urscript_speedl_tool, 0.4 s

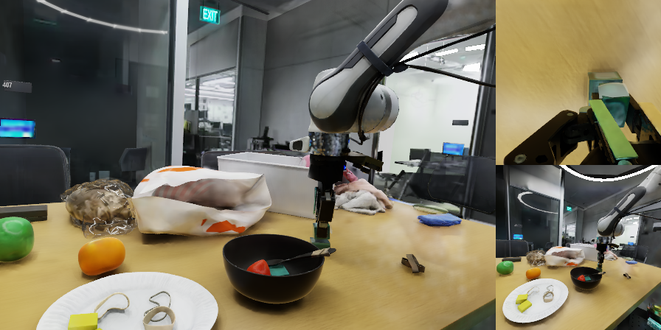R 178 224 681, 1 100 -1, -10 -1 -100, 23. Camera 279, 1 13 99, 100 -6 0

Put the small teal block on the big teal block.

speedl(in_tool([0.000, 0.000, 0.001, 0.00, 0.00, 0.00]), a=5)
rq_move(255)
